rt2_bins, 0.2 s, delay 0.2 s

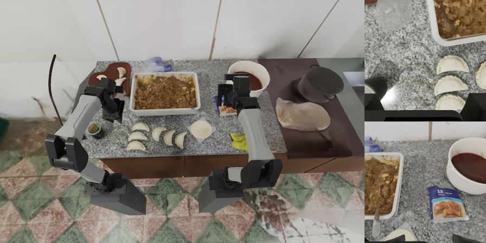R 339 -296 234, 75 3 -66, 2 -100 -2, 73. L 282 248 158, 25 -5 -97, -14 -99 2, 39. Camera -199 -46 992, 49 -3 -87, -4 -100 2

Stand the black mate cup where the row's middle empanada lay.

0 128 128 128 128 128 128 3 126 168 139 127 132 137 156
